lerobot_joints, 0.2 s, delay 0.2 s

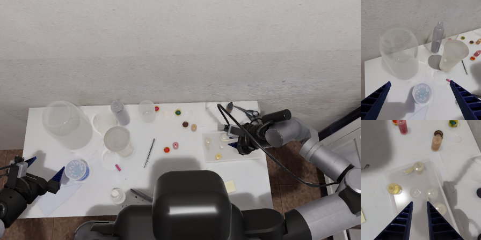R joints -46 -84 54 -109 -104 47 -140, 353 -213 84, 14 54 -83, 97 -25 0, 26. L joints 65 50 69 -129 126 52 136, 245 423 282, 77 -30 -56, -35 -94 2, 103. Camera 42 -5 1254, 33 -1 -94, -4 -100 0
{"right_j1.pos": -45.6, "right_j2.pos": -83.7, "right_j3.pos": 54.5, "right_j4.pos": -109.2, "right_j5.pos": -104.5, "right_j6.pos": 46.7, "right_j7.pos": -140.1, "right_grip.pos": 25, "left_j1.pos": 65.1, "left_j2.pos": 49.6, "left_j3.pos": 68.6, "left_j4.pos": -128.9, "left_j5.pos": 126.4, "left_j6.pos": 51.6, "left_j7.pos": 136.3, "left_grip.pos": 100}

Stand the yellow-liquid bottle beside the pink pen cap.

{"right_j1.pos": -38.7, "right_j2.pos": -86.5, "right_j3.pos": 53.2, "right_j4.pos": -117.6, "right_j5.pos": -102.1, "right_j6.pos": 39.5, "right_j7.pos": -137.3, "right_grip.pos": 26, "left_j1.pos": 65.1, "left_j2.pos": 49.6, "left_j3.pos": 68.6, "left_j4.pos": -128.9, "left_j5.pos": 126.4, "left_j6.pos": 51.6, "left_j7.pos": 136.3, "left_grip.pos": 100}
